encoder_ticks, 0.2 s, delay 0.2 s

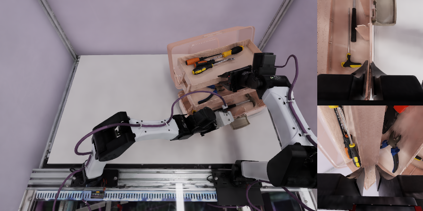R joints -3 77 69 -38 -15 74, 368 -245 245, 69 23 -68, -64 -23 -73, 24. L joints -68 118 81 2 -5 11, 223 -205 101, 39 -73 -56, -92 -31 -24, 7. Camera -126 11 858, 51 2 -86, 1 -100 -2
2017,2923,2829,1621,1880,2894,24,1271,3394,2970,2074,1988,2168,7

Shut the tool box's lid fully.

1963,2831,2721,1590,1838,2851,0,1271,3394,2970,2074,1988,2168,0
